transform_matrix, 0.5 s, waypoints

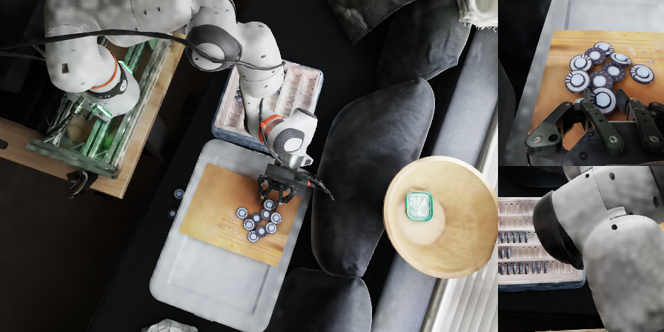R 559 -136 -164, -4 -79 -61, -100 -1 8, 41. Camera 553 -318 1200, -7 20 -98, 94 34 0
matrix: 0.064 -0.997 -0.042 0.559 -0.616 -0.007 -0.788 -0.136 0.785 0.076 -0.614 -0.164; gripper: 0.041

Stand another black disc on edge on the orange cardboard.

matrix: 0.046 -0.998 -0.049 0.501 -0.925 -0.024 -0.378 -0.132 0.376 0.063 -0.924 -0.119; gripper: 0.002
